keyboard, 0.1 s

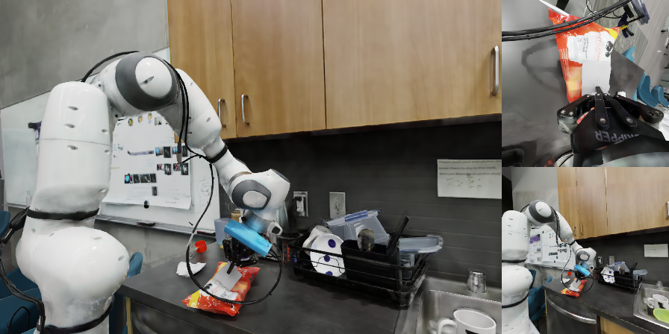R -80 350 883, -49 86 15, -83 -51 24, 0. Camera 429, 0 3 100, 100 4 0

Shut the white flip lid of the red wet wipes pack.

> a1 f3 x1
